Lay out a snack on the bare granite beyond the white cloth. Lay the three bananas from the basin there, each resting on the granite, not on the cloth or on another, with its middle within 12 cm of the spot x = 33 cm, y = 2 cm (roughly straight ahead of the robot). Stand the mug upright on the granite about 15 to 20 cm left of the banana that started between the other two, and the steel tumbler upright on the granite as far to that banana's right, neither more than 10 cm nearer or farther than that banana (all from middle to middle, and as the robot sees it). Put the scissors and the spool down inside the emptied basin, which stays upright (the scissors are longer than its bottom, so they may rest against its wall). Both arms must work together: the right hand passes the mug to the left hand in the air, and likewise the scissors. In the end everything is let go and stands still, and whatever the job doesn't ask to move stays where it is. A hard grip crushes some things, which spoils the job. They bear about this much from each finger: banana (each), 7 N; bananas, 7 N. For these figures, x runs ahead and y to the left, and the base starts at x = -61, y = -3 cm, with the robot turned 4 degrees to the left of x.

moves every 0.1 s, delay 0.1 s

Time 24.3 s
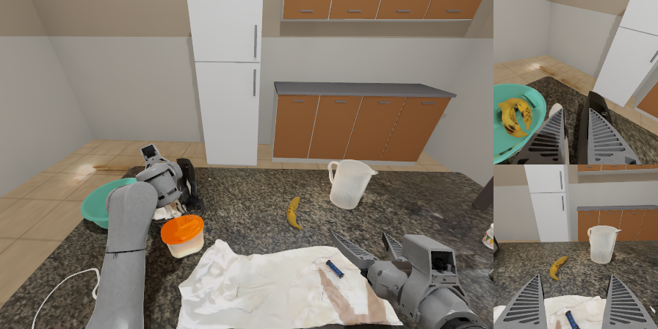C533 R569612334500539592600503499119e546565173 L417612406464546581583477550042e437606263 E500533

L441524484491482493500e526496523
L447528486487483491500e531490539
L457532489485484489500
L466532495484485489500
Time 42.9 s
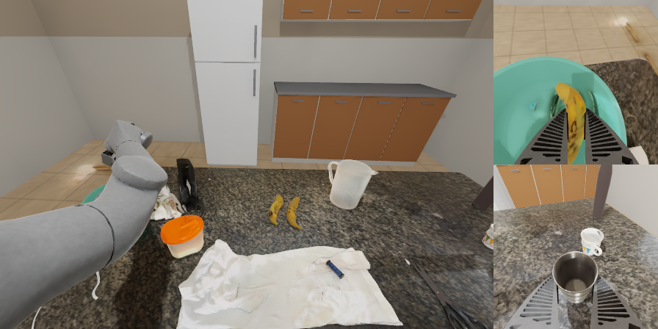C533 R688638332528566570593500463065e608583213 L370644410454586521524489597030e441570314 E500533

R499502498 L499498501
R500501498 L499498501
L499498501
L500498501
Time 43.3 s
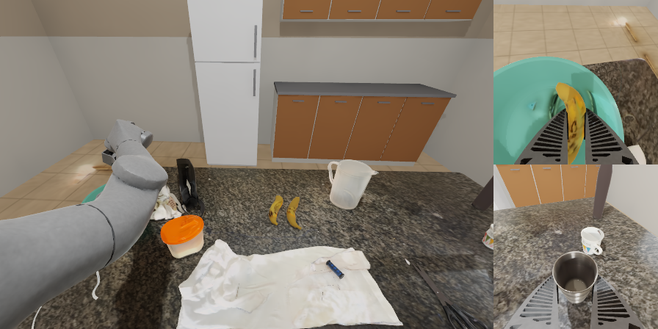C533 R688638332527567569593500463065e608583213 L370643410454586521524489596030e442570314 E500533

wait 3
L501487501503502499500
L503475502505505499500
L514462507509511499500
L525455512512515498500
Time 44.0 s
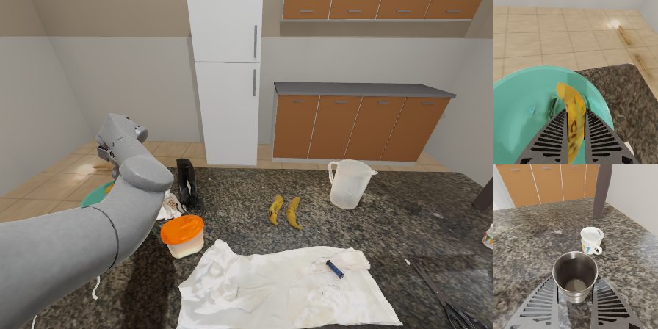C533 R688638332527567569593500463065e609583213 L370635411455585529529483594030e445571314 E500533

L538455515513517498500e525510492
L545459518513518500500e520512490
L552467519512518501500
L555475518511518501500
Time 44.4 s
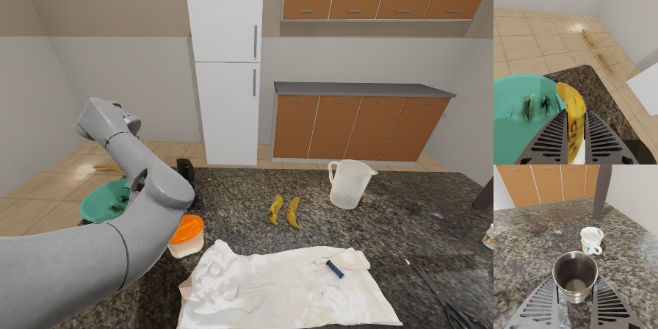C533 R688638332527567569593500463065e608583213 L385615419466577554551467580030e454575310 E500533

R491495505502498501490 L551484515509516502500
R482489510504496501490 L546490512507514503500
R465485520505494501490 L550493511507515503500e485530475
R452483529505494501490 L554494510507516504500e481530473
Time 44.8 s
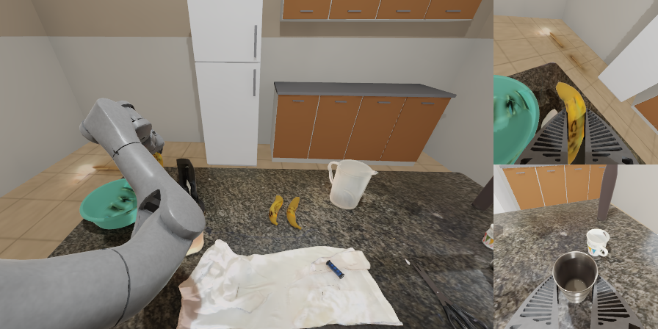C533 R683636334524565572594503466065e608584212 L407605427478567571568459560030e456582304 E500533

R443486533504494500490 L554500505507517507500e482529471
R440487535504495500490 L558503506507517507500
R439487535504495501490 L559506504506517507500
R439487536503495501490 L561506503506517507500
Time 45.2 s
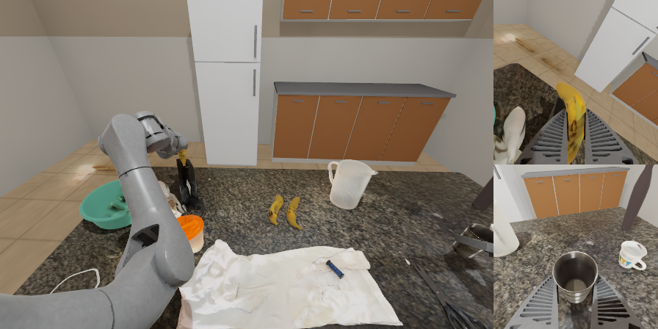C533 R661631346518561577596505474065e603588213 L432602432492557582584460536030e450592295 E500533

R440488536503495500490 L561510498505517508500e474515479
R440488537503496499490 L561513495504516509500e472511483
R440489537503496499490 L553519490502515510500
R440489538503496500490 L555520488501515510500
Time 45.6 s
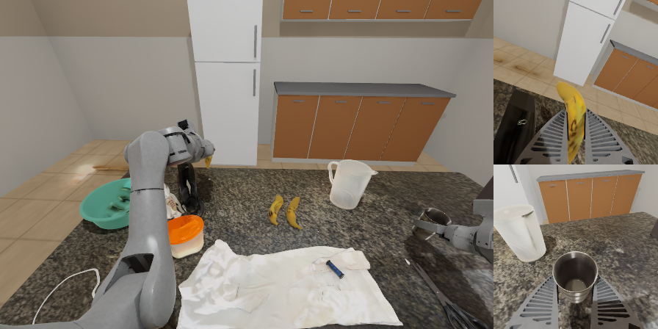C533 R637628360513560579598505480065e599594220 L460605431507552585595470511030e442596288 E500533

R441490538503496500490 L556523484499515510500
R441491539502496499490e492511531 L553526480497515510500
R441492539502496499490e494509532 L548530475494514510500e490496503
R444493539502496498490 L546535471493514510500e493495506
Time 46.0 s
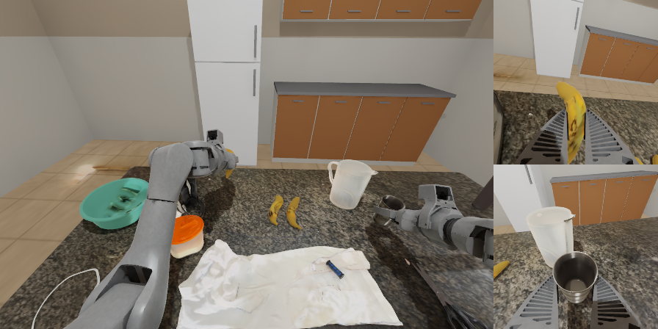C533 R613628373508559580599506486065e594600231 L485613424519555581598483489030e439597287 E500533

R443496539501495499490 L539537470491512509500
R443499539501495499490 L536538469489511507500
R446506539500496498490 L532538469488510506500
R448511538499496498490e490502540 L529539468487509505500
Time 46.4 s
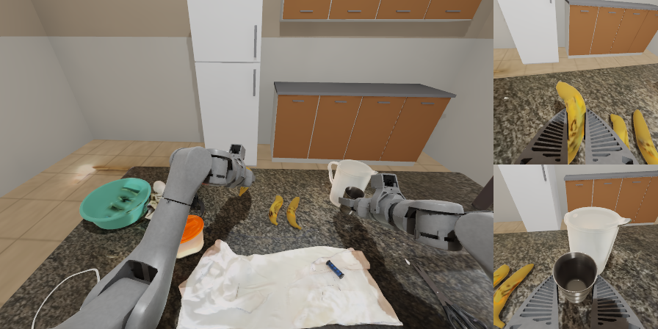C533 R589631387503560580600504493065e589603245 L502628411525567569596492473030e438595290 E500533

R458516533497496498490e497497537 L515543473485507505500
R470519530496496498490 L510546476483506504500
R485516521496497499490 L502537487485503503500
R494512513497497499490 L498527495488502502500e495475524
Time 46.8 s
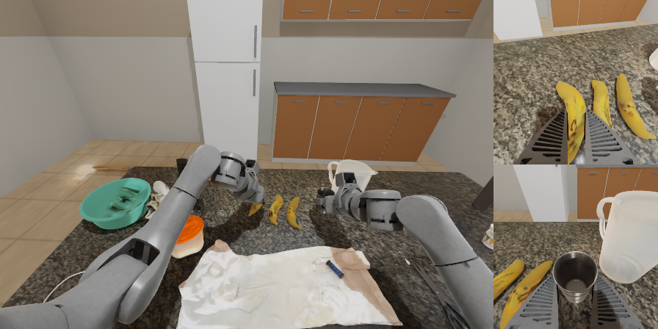C533 R572641397500565576600501499065e586603257 L511646399528582550593490465030e436588298 E500533

R498511506 L498518500494501501500e490482516
R500510504 L495513505
R500503504501501500536e507497499 L496507503500499499514
R500500503501501500536e506498499 L497503502500499500514
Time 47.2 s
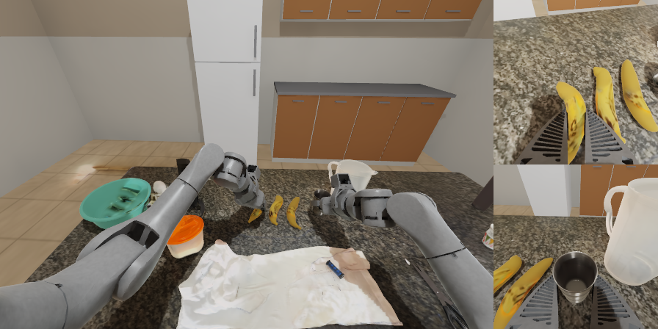C533 R571646399498567574600501502070e587603261 L511653398528586543592488463032e434582303 E500533

R501498503501500500525 L498501502500499500508
R500498502
R500498502
R500498502
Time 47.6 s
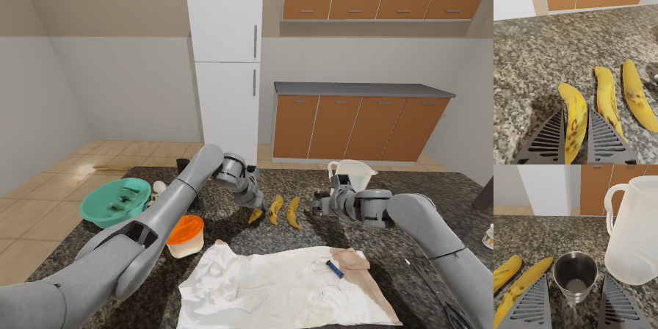C533 R571646399498567574600501502098e589602260 L510653398528586543592488464042e433582303 E500533

R500498502
hold
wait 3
R500491491 L498488497
R500482481 L496476494
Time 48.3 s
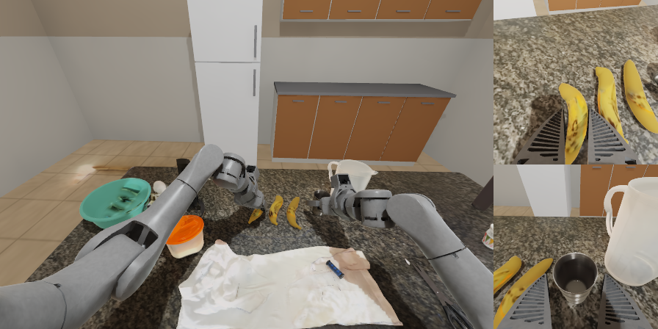C533 R571645399498566575600501501098e589602260 L510653398527586543593488465042e432582303 E500533

R502477469 L494469491505503492507
R502475462500499501500 L488468492509505484507
R522475463502499504500e533488461 L467463493514506485522e419494459
R541479465503498506500e547477450 L453458494518507489519e413479452
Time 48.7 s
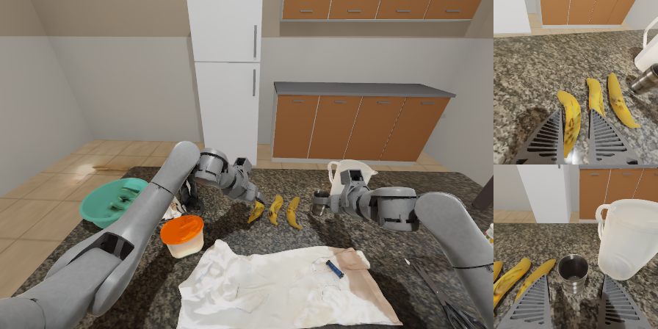C533 R574633389497565576600504501098e591601253 L507639396542576549588478459052e420583295 E500533

R559484471502500504491 L446457493520510497530
R558492472500500503491 L444461492521511503522
R560495476499501503488 L452468492519512505526
R564496478499502503494 L458476492516513506517
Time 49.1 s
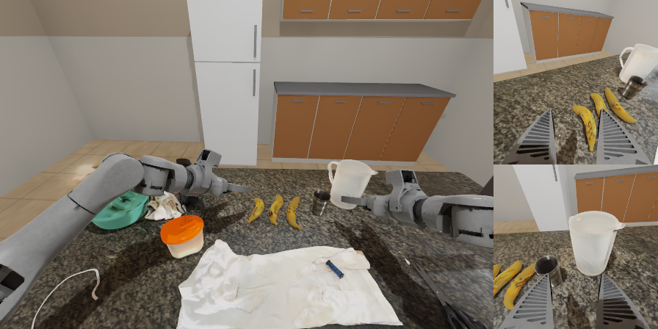C533 R596624380493560579599510502087e606593238 L488620395554558561580487441087e392572278 E500533

R565497480498504503490 L469483493511510503509
R566498481498504502494 L477488494507508501500
R566498483498505502491e517479488 L488497496503504500500
R567498484497505502494 L494501499
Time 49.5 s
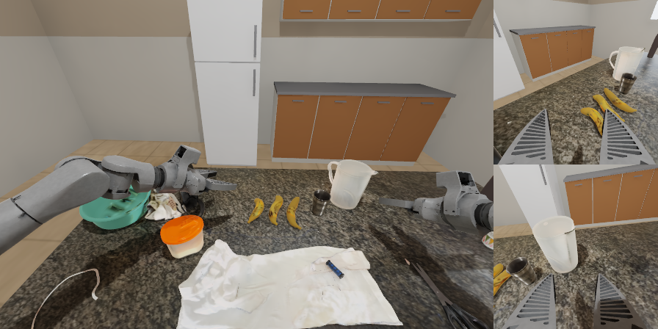C533 R623620373495561579599513497075e612586231 L478612393561550562572499430099e382561269 E500533

R567499485497506501490 L499502498
R568499485497507501494
R568499485497507501490
R569499486497507500493
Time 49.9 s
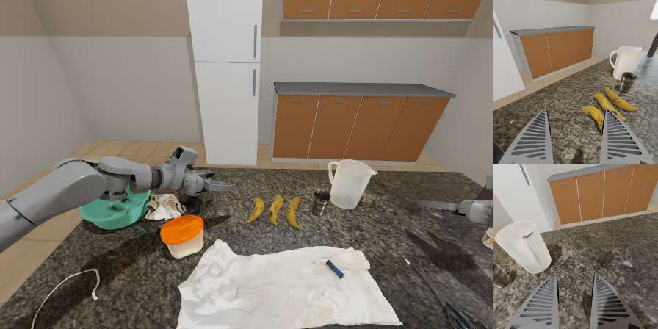C533 R649619368500563578598515488062e618578230 L477613393561550562572499430099e382560268 E500533

R569500486497508500489
R569500487497509500493
R569501487496509499489
R569501489496510498492
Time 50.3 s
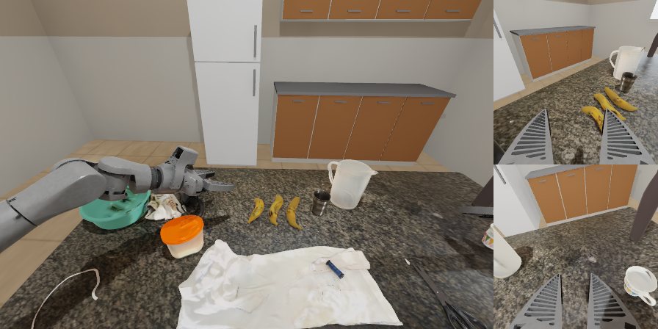C533 R677621361509567574596515476048e623571235 L477613393561550562572499430099e381560267 E500533

R567506490496511498485
R567508490496511498490
R561511493497511497494
R556512496497512497500
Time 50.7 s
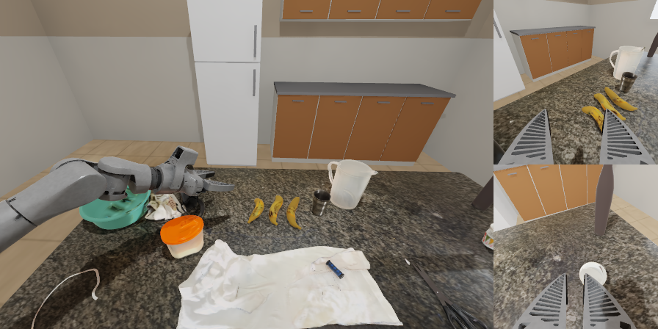C533 R703627356521572566592510461030e626565244 L477613393561550562572499430099e381560267 E500533

R537513500498510497500
R524506507500508497500e495508522
R508504507501503499500e495508514
R500501504
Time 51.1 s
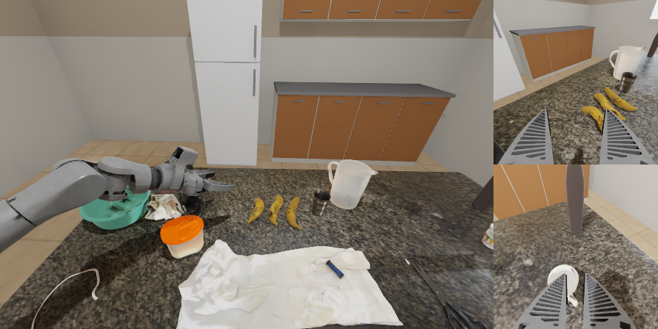C533 R717633355532573560587503450030e626565253 L477613393561550562572499430099e381560267 E500533

R498499501
hold
hold
hold
hold
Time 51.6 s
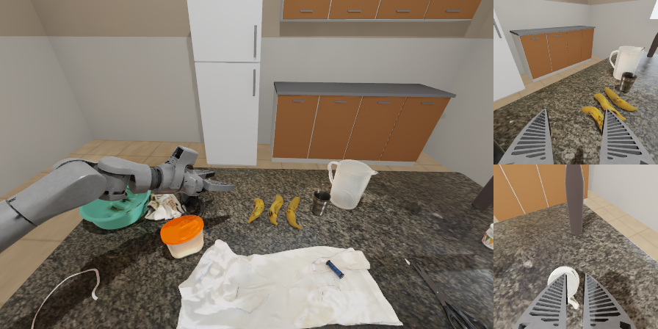C533 R717633355532573561586504450030e626566254 L477613393561550562572499430099e381560267 E500533

hold
hold
R501508503
R503517506
R505521508
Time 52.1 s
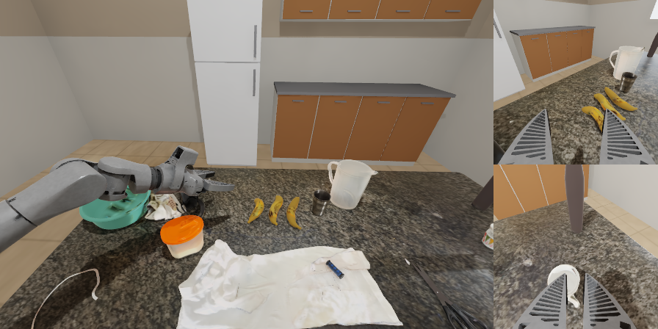C533 R717636355531574560586505450030e625567255 L477613393561550562572499430099e381560267 E500533

R506519511
R505516510
R504511509
R502504506501501500469
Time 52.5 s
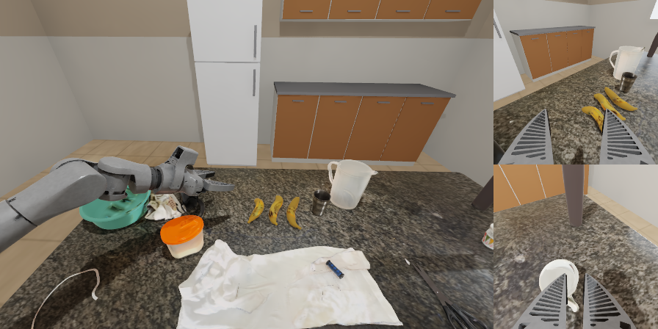C533 R718645357531574560586505450030e623569261 L477613393561550562572499430099e381560267 E500533

R501500504501501500469
R501500501500500500489
R501501499500500500491
R501501499500500500491
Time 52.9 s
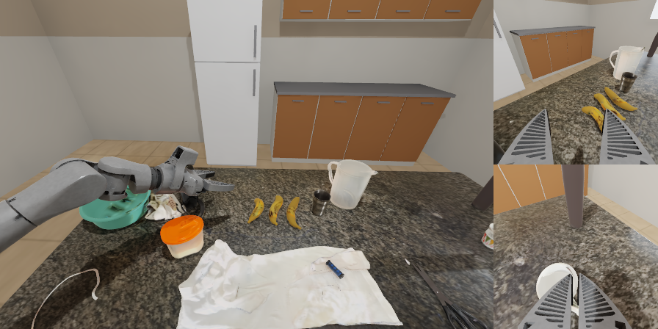C533 R719645359531573561586506449010e623569263 L477613393561550562572499430099e381560267 E500533

R500501499500500500491
R500493499
R500485499
R501481499
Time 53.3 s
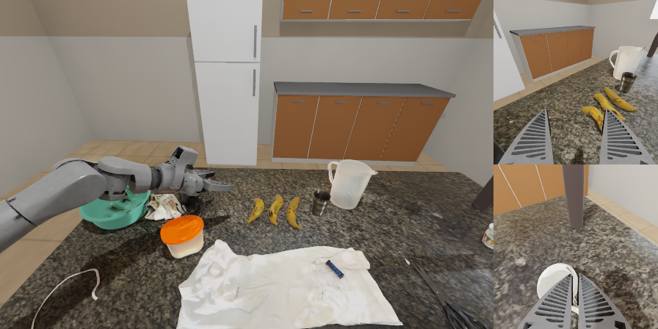C533 R718643359531573561586506450009e623569263 L477613393561550562572499430099e381560267 E500533

R501482499
R501489499
R500495499
hold
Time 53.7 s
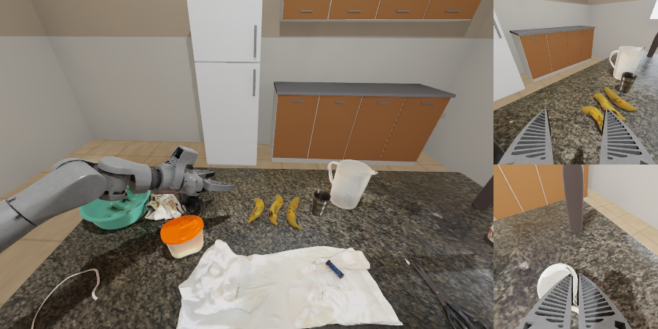C533 R719638359531573561586505450009e624567261 L477613393561550562572499430099e381560267 E500533

hold
hold
R500498501
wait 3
R490494502501499502492
R481489503502498504492
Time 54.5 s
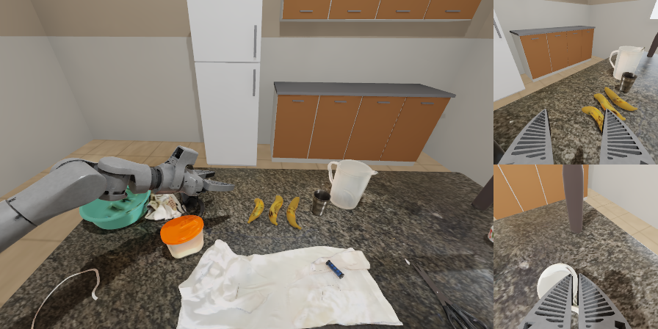C533 R718637359530573561586506450009e624567260 L477613393561550562572499430099e381560267 E500533

R461489502503496505492
R445491502503495505492
R432501499502493504492
R430504498502493504492
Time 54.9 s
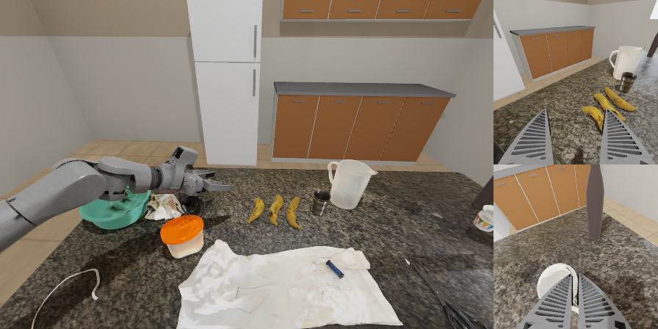C533 R702627364523569568588515455009e624569250 L477613393561550562572499430099e381560267 E500533

R430501501503493503492
R430498504503493503492
R430496506504493502492
R432494508505493501492
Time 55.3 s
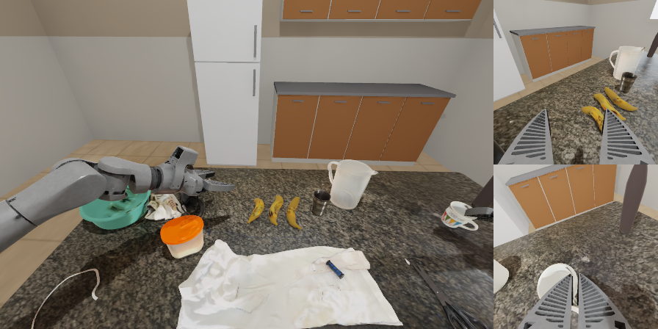C533 R674625366514566574591520465009e619579239 L477613393561550562571499430099e381560267 E500533

R432494508505493501492
R433493509505492501492
R432494510505492500492
R430495511505492499492
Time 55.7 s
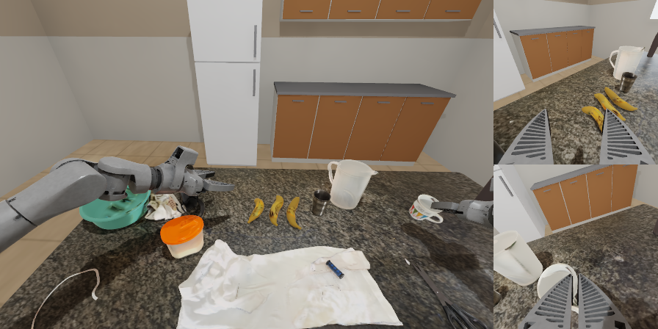C533 R648621370505561579594523476008e612586233 L477613393561550562571499430099e381560267 E500533

R431493512506491499492
R432492513506491499492
R434494513505491498492
R434493514504491497492
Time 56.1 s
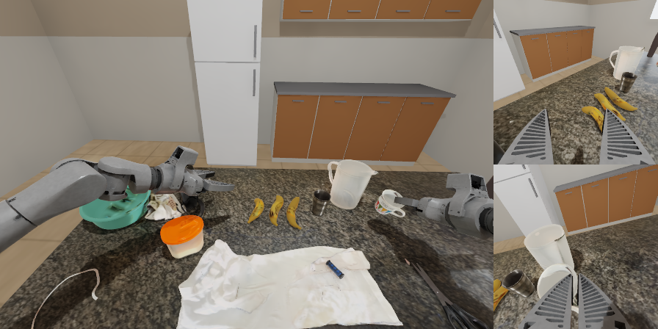C533 R620619375496555583597522490008e606591230 L477613393561550562571499430099e381560267 E500533

R435492515504491497492
R434490517505491497492
R435490518505490496492
R435490519504490496492
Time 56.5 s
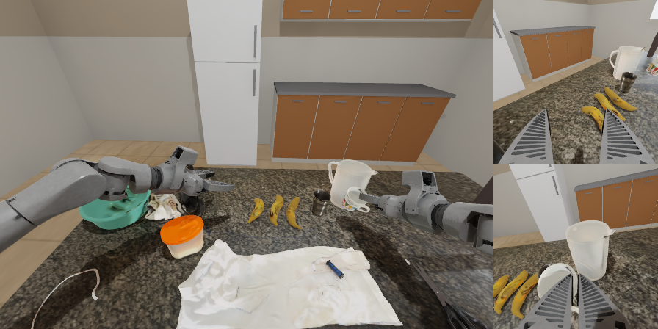C533 R592619380487553584598518504008e603594232 L477613393561550562571499430099e381560267 E500533

R436490520503490496492
R436490521503489495492
R436492521501489494492
R437492521500489494492
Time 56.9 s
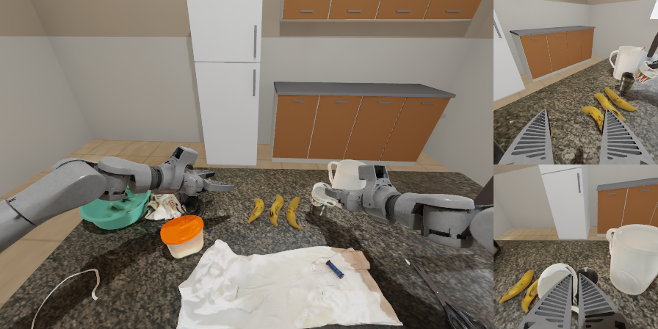C533 R565619386477553582597512519008e602596243 L477613393561550562571499430099e381560267 E500533

R437491523499488494492
R439492524498488494492
R438491525496488494492 L512500498500505501500
R437491526494488494492 L523500495500509501500
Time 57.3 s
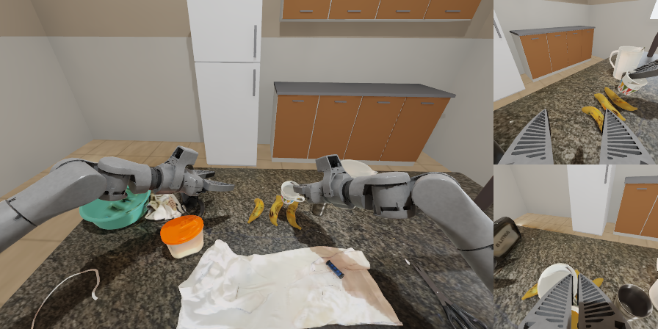C533 R539620392468560574593506535008e597596265 L478613392562550561570499429099e382560268 E500533

R440489525493489495492e470477576 L530497496500512500500
R444487523492490496492e471469571 L533497495500513500500
R462486521494494496492 L530494498501511500500
R471486516495495497492 L526493499502510499500
